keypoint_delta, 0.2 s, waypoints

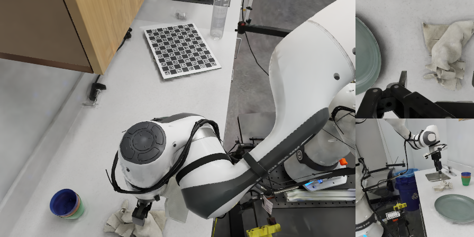R -76 651 179, -7 100 3, -29 1 -96, 88. Camera 827, 0 83 56, 100 0 0

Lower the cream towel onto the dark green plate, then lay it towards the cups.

R511497503501501497505498496
